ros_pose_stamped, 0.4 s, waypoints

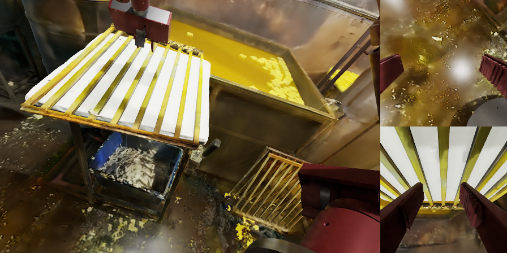R 767 -368 849, 40 -39 -83, 69 73 -1, 43. L 468 402 218, 50 0 -87, -1 -100 0, 92. Base. Head -41 51. Camera 209 -34 1140, 43 -57 -70, -60 -76 25
right_pose: {position: {x: 0.7666, y: -0.3684, z: 0.8495}, orientation: {x: 0.352, y: 0.890, z: -0.110, w: 0.269}}
right_gripper: {position: 0.0430}
left_pose: {position: {x: 0.4683, y: 0.4024, z: 0.2182}, orientation: {x: -0.966, y: 0.006, z: -0.259, w: 0.001}}
left_gripper: {position: 0.0920}
base: {forward: 0.0000, left: 0.0000, turn_left: 0.000}
head: {pan: -0.710, tilt: 0.891}

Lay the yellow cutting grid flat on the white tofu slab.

right_pose: {position: {x: 0.7577, y: -0.3577, z: 0.8889}, orientation: {x: 0.351, y: 0.889, z: -0.110, w: 0.271}}
right_gripper: {position: 0.0414}
left_pose: {position: {x: 0.4686, y: 0.4023, z: 0.2183}, orientation: {x: -0.966, y: 0.007, z: -0.259, w: 0.001}}
base: {forward: 0.0000, left: 0.0000, turn_left: -0.001}
